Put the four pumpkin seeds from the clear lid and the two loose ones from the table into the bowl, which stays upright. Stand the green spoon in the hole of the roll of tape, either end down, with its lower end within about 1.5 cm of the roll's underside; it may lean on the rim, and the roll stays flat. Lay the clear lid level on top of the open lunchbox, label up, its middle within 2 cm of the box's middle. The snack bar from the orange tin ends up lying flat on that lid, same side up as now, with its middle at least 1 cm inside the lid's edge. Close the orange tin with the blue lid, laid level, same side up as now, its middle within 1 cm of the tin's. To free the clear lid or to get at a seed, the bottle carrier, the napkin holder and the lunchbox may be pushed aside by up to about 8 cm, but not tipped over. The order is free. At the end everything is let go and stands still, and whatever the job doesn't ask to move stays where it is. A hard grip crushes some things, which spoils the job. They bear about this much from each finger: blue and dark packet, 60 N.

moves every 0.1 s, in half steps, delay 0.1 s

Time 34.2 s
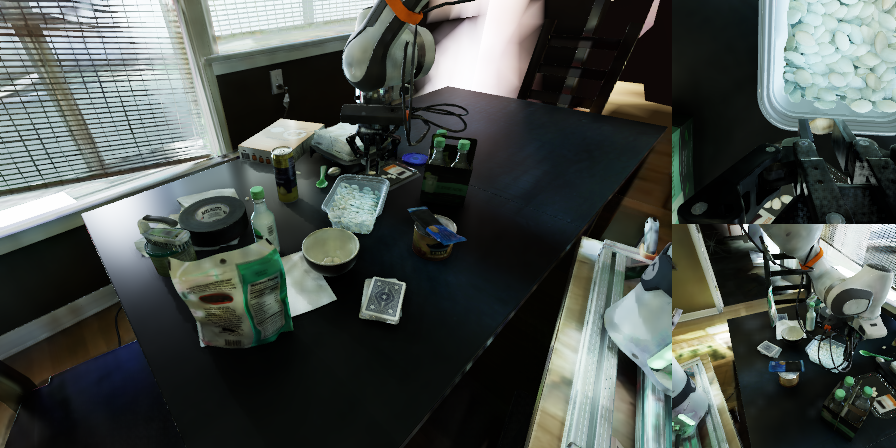C536 R514598437501600499402501522021e571464361

R482470426
R478472418
R483472433
R482472431
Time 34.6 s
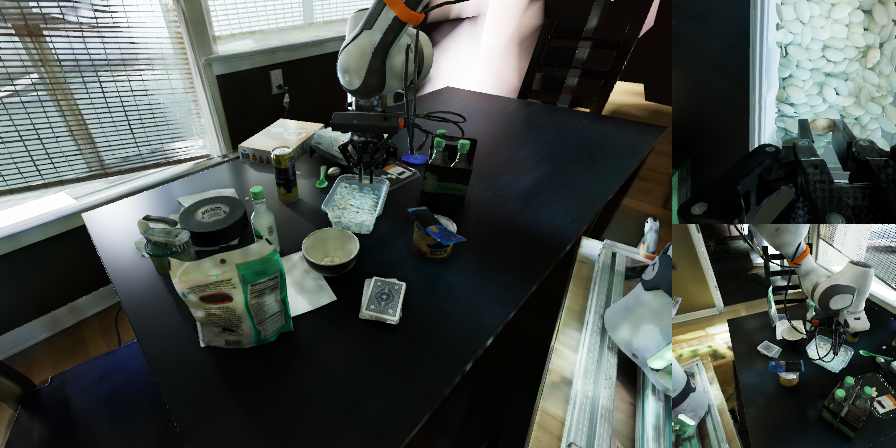C536 R509599426501600499402501522021e570462356

R481472428
R478474420
R483472435
R480472432
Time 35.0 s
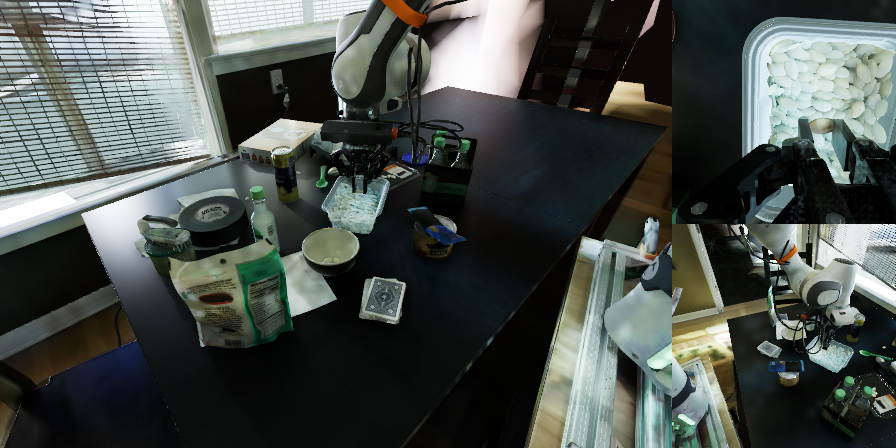C536 R504599415501600499402501522021e569460352

R478472431
R474474423
R482474437
R481476434
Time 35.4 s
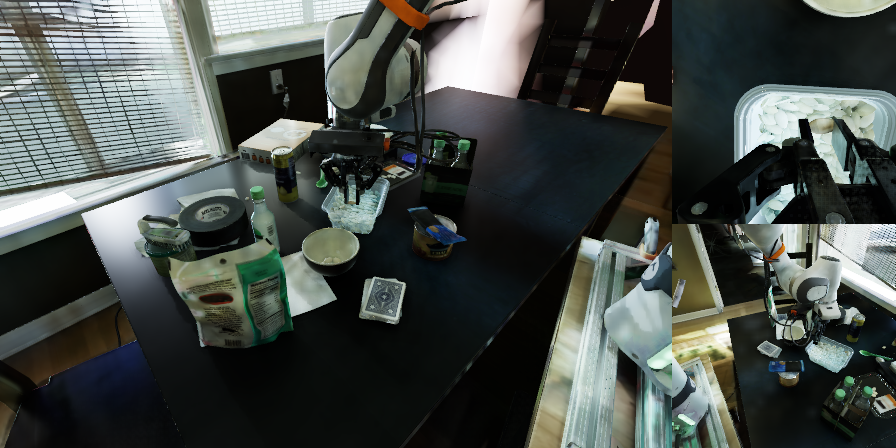C536 R499599404501600499402501522021e569458348

R479476434
R474476425
R478476440
R477482437
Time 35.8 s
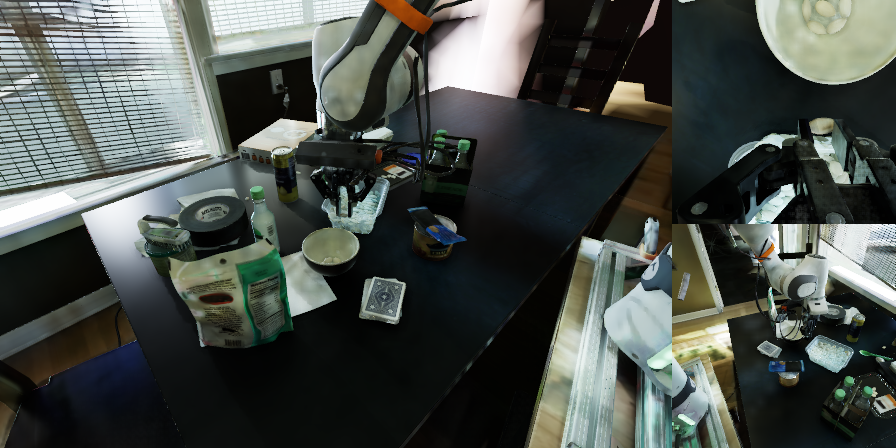C536 R495600393501600499402501522021e568458344

R478488436
R474496430
R479494444
R482508454
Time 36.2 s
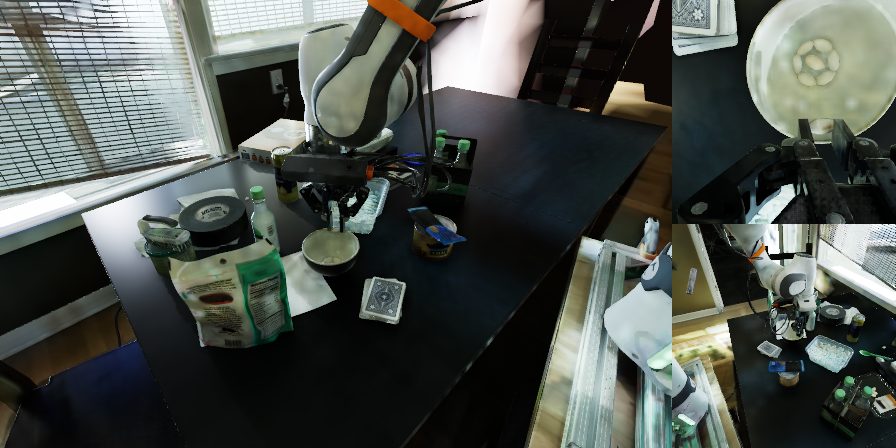C536 R491602381501600499402501522021e566458341

R486518469
R487526478
R487528484
R488518491
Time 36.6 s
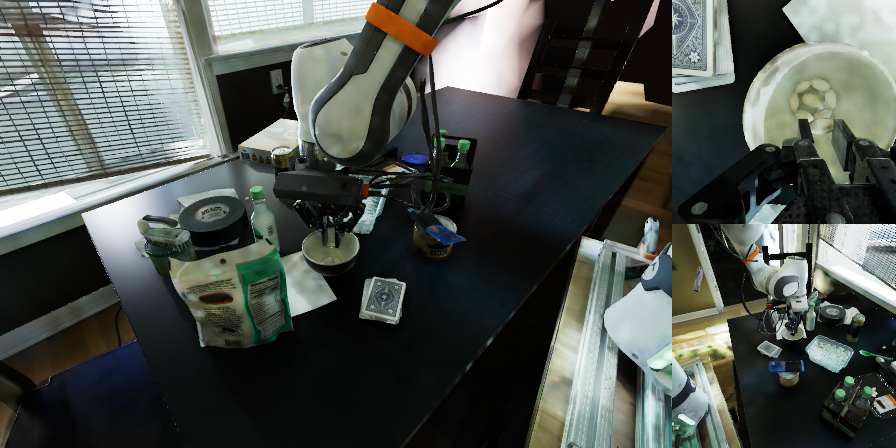C536 R489606375501600499402501522021e564459340

R492514499
R493510506
R494508509
R494506509
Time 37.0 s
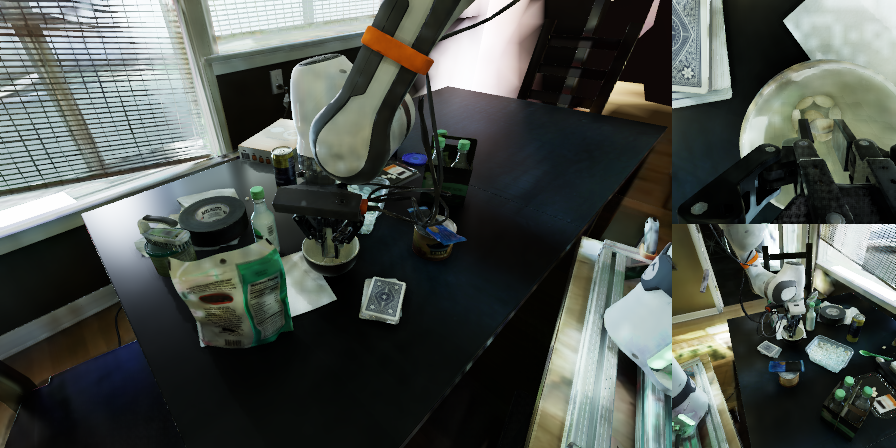C536 R489610374501600499402501522021e561461340

R497506507
R497504507
R500504506
R498502506
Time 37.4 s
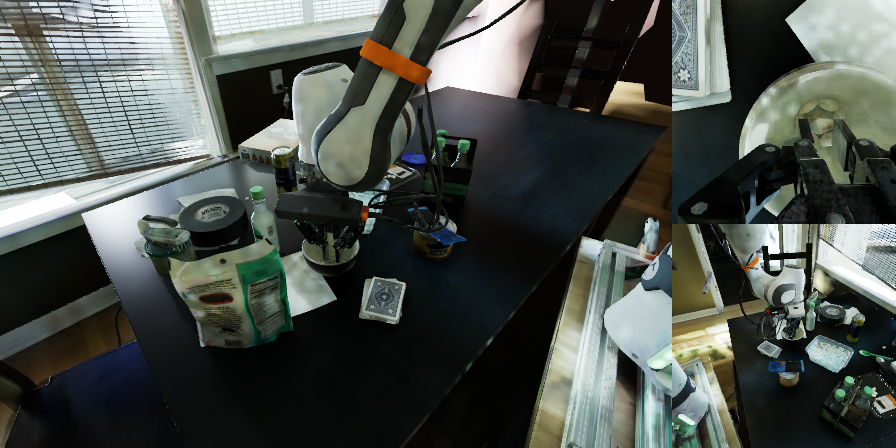C536 R489613374501600499402501522021e560462341

R498496506501498503514
R498492506501498503509
R497488507501498503509
R497486507
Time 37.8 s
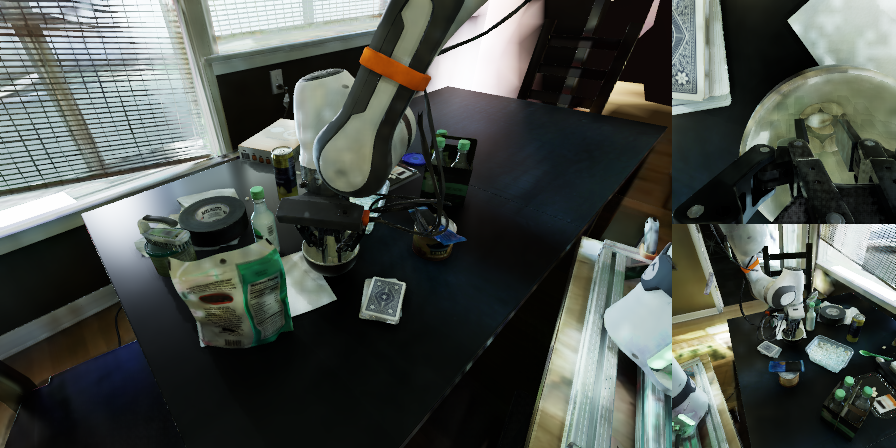C536 R490614374501600499402501522031e559463341

R497486507
R497486507
R500488506
R500488506
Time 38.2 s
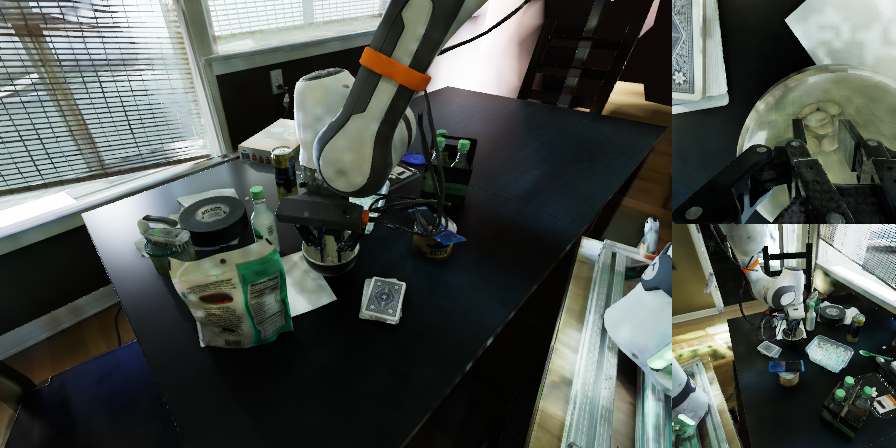C536 R489614374500600500402500522030e559462341

R500490504
R501492503
R503496499
R505500498
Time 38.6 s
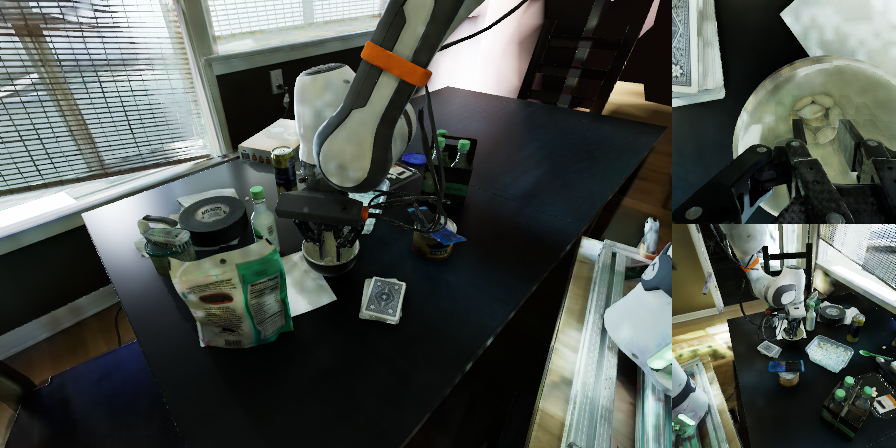C536 R488612375499600500402499521030e560462341

R506502496
R506502496
R503502497
R503500497
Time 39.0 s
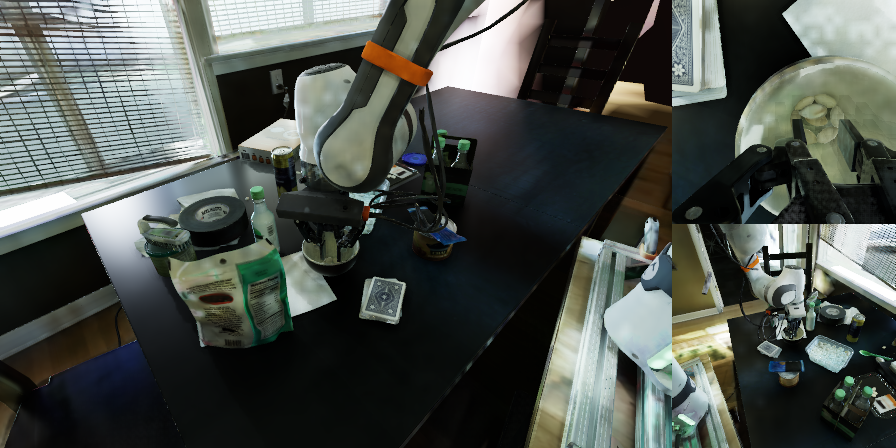C536 R489612375500600500402500521030e560462341

hold
hold
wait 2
R500462500
R500426500
